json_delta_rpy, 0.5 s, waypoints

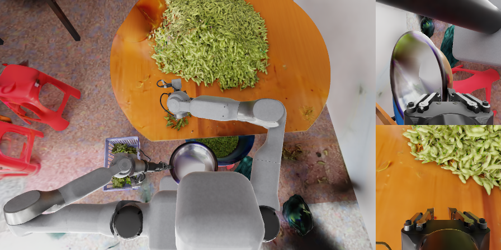R 597 91 49, 55 9 -83, 16 -99 0, 27. L 217 114 -52, 8 -70 -71, -10 70 -71, 11. Camera 72 15 1117, 31 2 -95, 1 -100 -1

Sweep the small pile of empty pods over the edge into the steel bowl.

{"right": {"position": {"x": 4.0, "y": 4.0, "z": -18.0}, "rotation": {"roll": 0.0, "pitch": -0.1, "yaw": -0.4}, "grip": 0.29}, "left": {"position": {"x": 31.7, "y": 32.3, "z": -8.0}, "rotation": {"roll": 0.0, "pitch": 0.5, "yaw": 12.6}, "grip": 0.00}}
